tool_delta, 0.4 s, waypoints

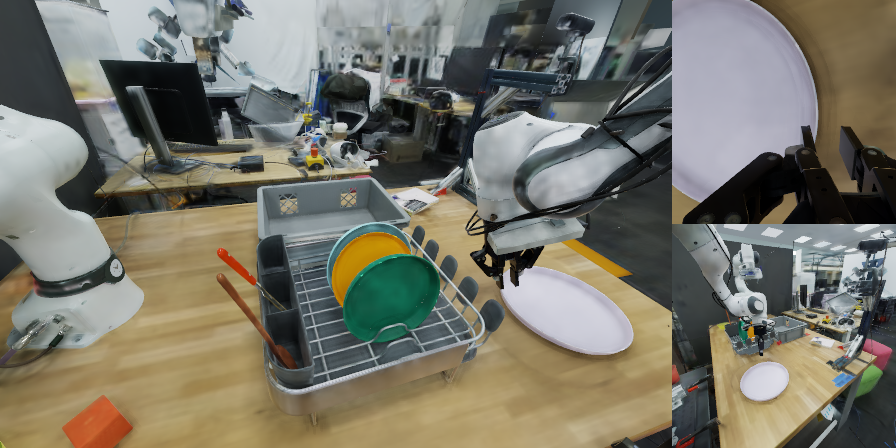R 379 417 423, 31 94 -14, -95 31 0, 25. Camera 496, 1 54 84, 100 -2 0

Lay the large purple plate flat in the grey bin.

R495500559499499500501
